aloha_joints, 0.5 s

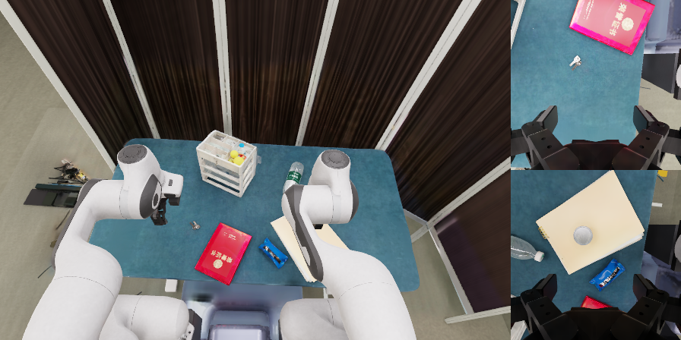R joints 1 -41 0 -154 -1 113 44, 330 -246 317, 1 -1 -100, -100 -5 -1, 85. L joints -1 -41 1 -154 -1 113 46, 332 245 318, 2 -2 -100, -100 2 -2, 85. Camera -92 -38 1229, 54 -1 -84, 1 -100 2
[-0.020, -0.720, 0.015, -2.684, -0.013, 1.981, 0.801, 1.00, 0.020, -0.722, 0.007, -2.688, -0.013, 1.978, 0.769, 1.00]

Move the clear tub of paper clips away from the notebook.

[-0.020, -0.720, 0.015, -2.684, -0.013, 1.981, 0.801, 1.00, -0.024, -0.654, 0.034, -2.751, 0.003, 2.107, 0.968, 1.00]
